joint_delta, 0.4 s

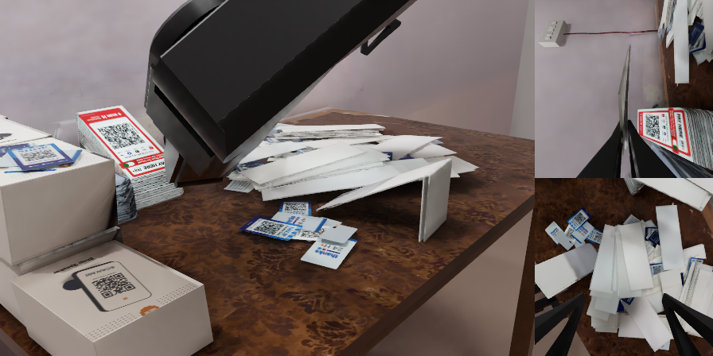R joints -76 39 89 -105 -77 -2 62, 430 -79 263, 17 36 -92, 91 -42 0, 99. L joints 31 -45 -66 70 -32 36 13, 518 225 175, 78 -63 8, 7 -5 -100, 6. Camera -189 734 358, 68 -65 -33, -69 -72 -1

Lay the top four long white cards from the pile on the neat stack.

R500500500500500500500501 L460485532549443494307494
